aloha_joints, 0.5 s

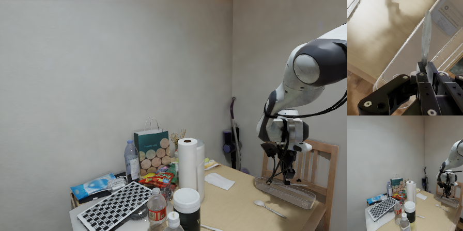R joints -7 43 -33 -109 34 141 83, 469 -393 84, -4 0 -100, 60 -80 -2, 10. Camera 175 471 539, 80 -58 -15, -59 -80 -4
[-0.121, 0.751, -0.579, -1.905, 0.600, 2.454, 1.452, 0.12]

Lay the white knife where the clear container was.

[-0.331, 0.658, -0.358, -1.933, 0.402, 2.522, 0.423, 0.00]
